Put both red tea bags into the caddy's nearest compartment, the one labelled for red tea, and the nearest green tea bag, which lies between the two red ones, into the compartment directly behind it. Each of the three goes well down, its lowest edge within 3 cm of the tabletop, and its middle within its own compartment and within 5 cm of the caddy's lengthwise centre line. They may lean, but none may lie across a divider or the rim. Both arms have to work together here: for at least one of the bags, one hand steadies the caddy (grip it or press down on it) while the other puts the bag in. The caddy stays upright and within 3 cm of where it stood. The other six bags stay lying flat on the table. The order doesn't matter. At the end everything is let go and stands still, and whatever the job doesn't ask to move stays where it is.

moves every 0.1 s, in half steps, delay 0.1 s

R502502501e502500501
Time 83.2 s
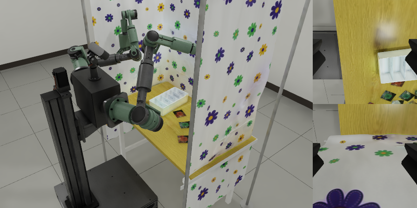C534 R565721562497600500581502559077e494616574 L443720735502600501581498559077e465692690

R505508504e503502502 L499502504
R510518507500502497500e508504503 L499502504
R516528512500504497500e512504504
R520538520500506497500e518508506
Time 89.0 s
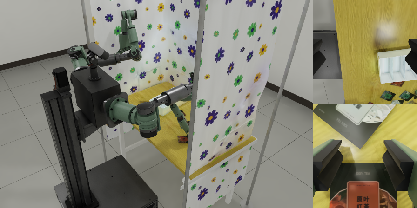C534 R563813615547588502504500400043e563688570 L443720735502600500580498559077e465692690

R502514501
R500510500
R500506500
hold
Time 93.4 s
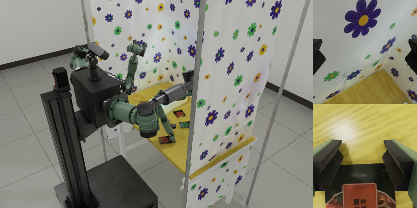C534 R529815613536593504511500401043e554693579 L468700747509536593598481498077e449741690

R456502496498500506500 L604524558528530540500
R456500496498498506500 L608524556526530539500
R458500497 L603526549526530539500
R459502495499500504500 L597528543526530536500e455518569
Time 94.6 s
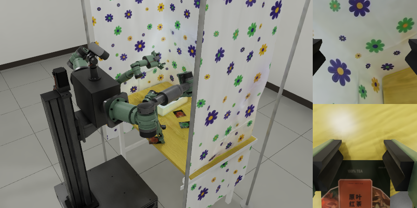C534 R511815611531595503511499401043e548698584 L512725743562525575544568442077e422762713

L498572397508548547500
L496572396508548547500
Re507512493 L496572396509546546495
Re509514491 L496570396509546546495
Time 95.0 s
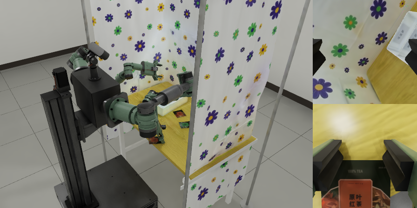C534 R511815611531595503511499401043e548698584 L511741721572546553494580440077e420763712

L495568398506546546500e526492474
L496568396507546545500e532490469
L497562404506540539500
L496556413504534535500
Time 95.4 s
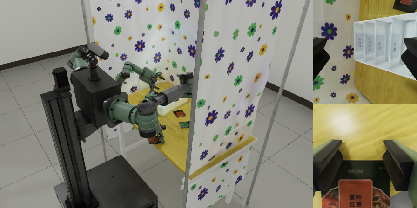C534 R511815611531595503511499401043e548700584 L510756698567567531448573455071e425761708

L497544429505528528500
Re507512493 L498536444505522521500
Re509514491 L499524464502514514500
L499514477501508508500e510486510
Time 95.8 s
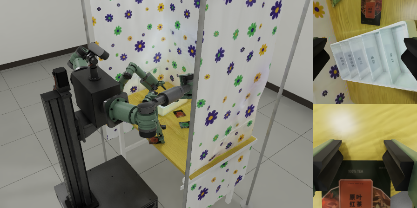C534 R511815611531595503511499401043e549701583 L510766684558579522427562470071e430759703

L499506487e507488515
hold
hold
hold
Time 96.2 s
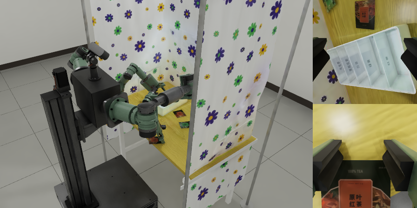C534 R511815611531595503511499401043e549701583 L509767682556580521425559472071e432757704

hold
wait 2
R500492500
R500484500
R514470508
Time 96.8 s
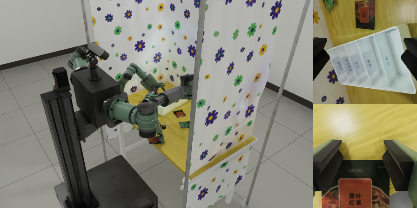C534 R511814611531595503511499401043e550701582 L509767682556580521425560472071e432757704

R527458514 Le503490517
R553452529501498498506 Le503488520
R575452539501494498506
R591452548501496498513
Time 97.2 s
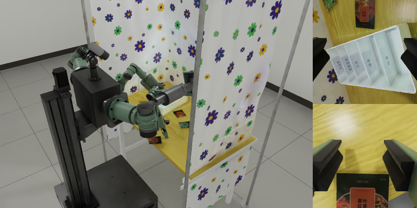C534 R519805615531595503514499401045e554693579 L509767682556580521425559472071e432756706

R599454554501496498510
R605454556502496497514 L504508488500502497500
R603454555502496497510 L508514476499504494500
R593460549501496498512 L514528453501508491500e486512499
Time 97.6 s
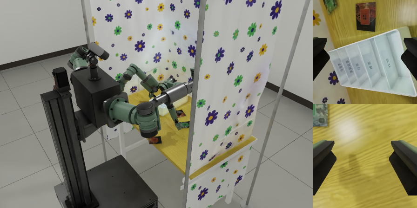C534 R540796627533594505519499402058e561685572 L510768680557580520425561473071e431757706

R582466544501498498508 L520540431502510487500e482518494
R555476530501500498507 L527552408503514482500
R532484518500500500505 L531560392504516478500
R514492508 L532566387504518478500
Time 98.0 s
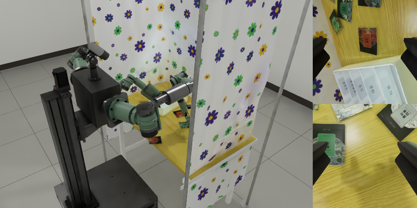C534 R555789635534594506521499402067e564682568 L516777663568571516431570481071e426762703

R503498502 L533566383504518478500
L515560390502516480500
L496554396503516482500
L465544405503512485500
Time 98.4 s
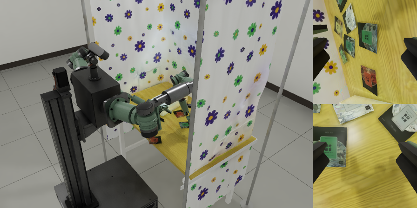C534 R556789636533594506521499402068e564681568 L521789639581558508442581491071e420769696

L440534412504508488500e475522470
L416526422501506491500e471522469
L399518427502506494500
L393518430501506496500
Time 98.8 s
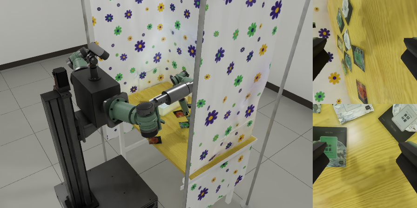C534 R556789636533594506521499402068e564681568 L507795621586551505449586496071e413774688

L394518431501506496500
L409516442502504497500
L423514449501502496500
L449510465
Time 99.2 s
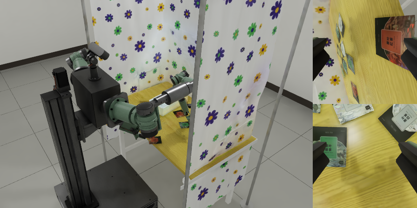C534 R556789636533594506521499402068e564681568 L486798607588547502453588499071e403780679

L468508479500502500500
L484506491
L497504500
L499504502
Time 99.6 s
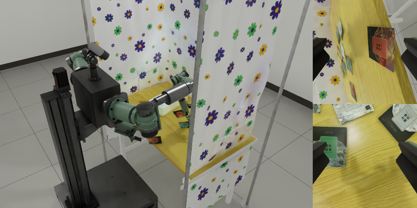C534 R556789636533594506521499402068e564681568 L481799603589546501454589499071e400781676

L497504500
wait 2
L503510500500498500494
L504518501500496500494
L509532501500494503480
L513544502499492504485
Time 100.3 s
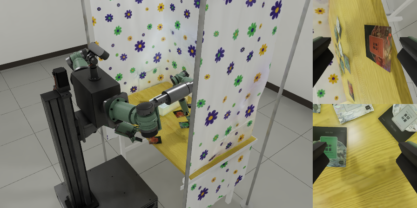C534 R556789636533594506521499402068e564681568 L481802604588547504453588498062e400781675

L519546501499492504481
L522546501500492503492
L530536502502496501493
L538528503
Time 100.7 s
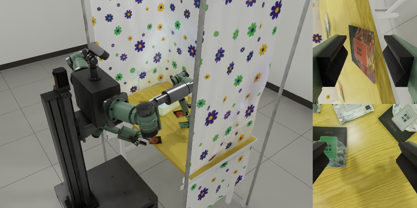C534 R556789636533594506521499402068e564681568 L486812604587549508451587495038e400781672

L529518504
L519512501
L510506500500500500472
L502500501500500500472
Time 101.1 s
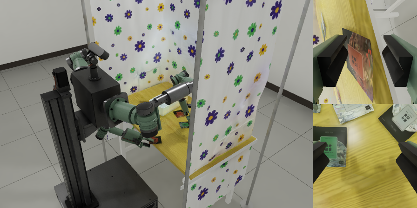C534 R556789636533594506521499402068e564681568 L491815604587549508451587496032e402780672

L500500500500500500483
hold
hold
hold
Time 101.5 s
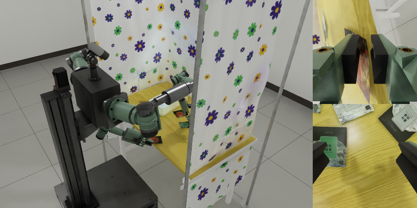C534 R556789636533594506521499402068e564681568 L492815604587548508452587495012e402780672

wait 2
L497492500
L497484500
L503474500499498502489
L506464499500498500490
L513460502500500500492
